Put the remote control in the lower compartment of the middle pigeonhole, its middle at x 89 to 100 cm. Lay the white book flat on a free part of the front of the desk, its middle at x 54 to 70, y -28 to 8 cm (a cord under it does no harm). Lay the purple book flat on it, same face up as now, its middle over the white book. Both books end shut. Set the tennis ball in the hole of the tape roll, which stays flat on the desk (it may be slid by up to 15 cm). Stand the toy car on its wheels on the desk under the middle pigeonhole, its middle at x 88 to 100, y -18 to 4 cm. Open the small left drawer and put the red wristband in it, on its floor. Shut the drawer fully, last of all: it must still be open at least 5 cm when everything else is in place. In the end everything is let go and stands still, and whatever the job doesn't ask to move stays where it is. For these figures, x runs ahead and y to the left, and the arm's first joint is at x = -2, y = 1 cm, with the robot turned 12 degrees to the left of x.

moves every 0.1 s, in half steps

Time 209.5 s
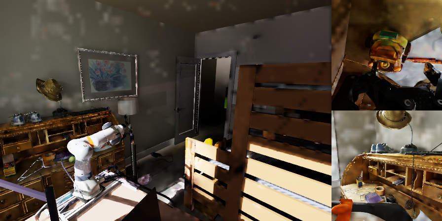C513 R321716726441572537465518408079e374637590

R498532550
R505526544
R515520535e454532513
R520514530e464522511
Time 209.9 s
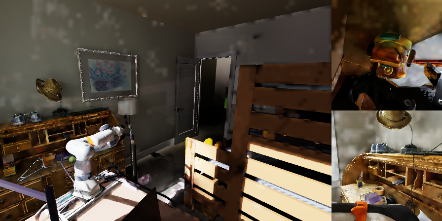C513 R317719730441571538465519408079e367642592

R526514521
R526514514
R527514510
R527514508
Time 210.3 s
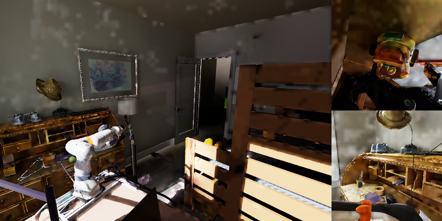C513 R317719731441571538464520409079e364643593

R527512508501502498460
R524512506501502498460
R521514503500502498460
R514520497498502499460
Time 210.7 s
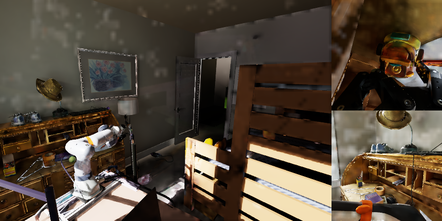C513 R319717734441570540464521409051e364643593

R508524492496500499460
R505526486496500499460
R500500500500500500464
R500500500500500500473
